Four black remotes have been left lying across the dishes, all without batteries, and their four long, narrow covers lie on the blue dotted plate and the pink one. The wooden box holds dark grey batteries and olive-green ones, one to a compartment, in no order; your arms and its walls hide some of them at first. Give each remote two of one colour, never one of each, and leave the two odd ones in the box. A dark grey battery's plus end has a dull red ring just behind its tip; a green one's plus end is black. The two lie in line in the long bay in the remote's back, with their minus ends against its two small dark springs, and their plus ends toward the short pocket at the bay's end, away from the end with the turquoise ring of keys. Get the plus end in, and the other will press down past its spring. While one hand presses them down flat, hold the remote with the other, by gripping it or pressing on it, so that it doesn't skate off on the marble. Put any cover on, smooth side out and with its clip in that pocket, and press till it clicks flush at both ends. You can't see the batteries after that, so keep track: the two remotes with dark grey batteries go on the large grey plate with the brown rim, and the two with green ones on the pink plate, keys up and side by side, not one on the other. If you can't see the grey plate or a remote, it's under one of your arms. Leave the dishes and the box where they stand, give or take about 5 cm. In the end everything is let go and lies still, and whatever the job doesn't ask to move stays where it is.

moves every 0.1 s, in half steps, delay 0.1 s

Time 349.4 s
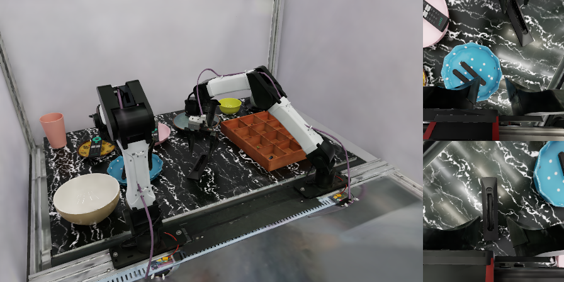C530 R488662507475569432404492528066 L444655482547570553574500433062

R523396500504514502460
R552414494499526496460
R568442501495540491467
R551450528499550496494
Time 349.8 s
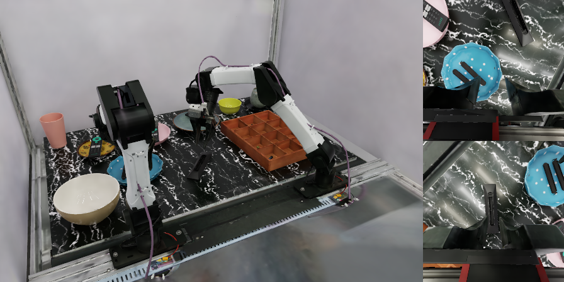C530 R495651506471569434407497537023 L444655482547570553574500433062

R532464552503558500500
R522478559502560499500
R519486559502560499500
R515484560502560499500
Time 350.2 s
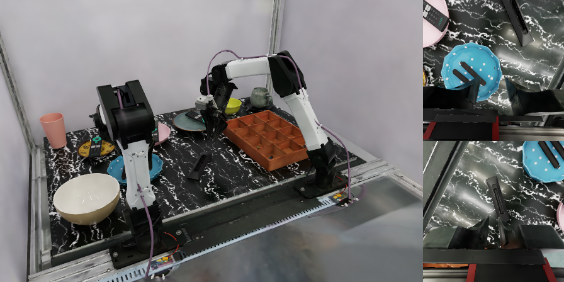C530 R501649512459570442419502559022 L444655482547570553574500433062

R518482560503560500500
R519480565504560499500
R522480565504560499500
R523482569506560498500
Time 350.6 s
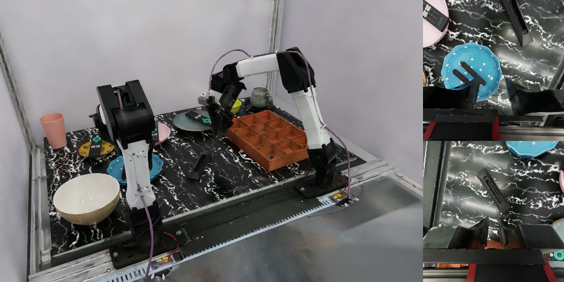C530 R506649519448571452439508579022 L444655482547570553574500433062

R525486569507560497500
R525486569509560495500
R527486571508562494500
R527484571508562494500
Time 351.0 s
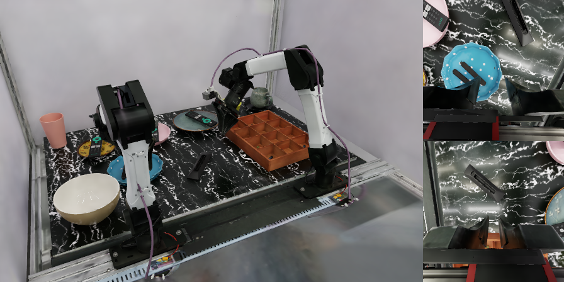C530 R511649527440573468466513593022 L444655482547570553574500433062

R528484573508562494500
R531484573509562495500
R532484574509562495500
R532484574511564494500
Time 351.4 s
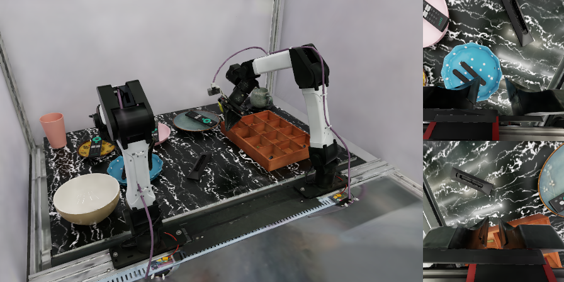C530 R516649535438577483494517598022 L444655482547570553574500433062

R532482577511564494500
R533484576511564494500
R533484576511564494500
R536482576511564494500
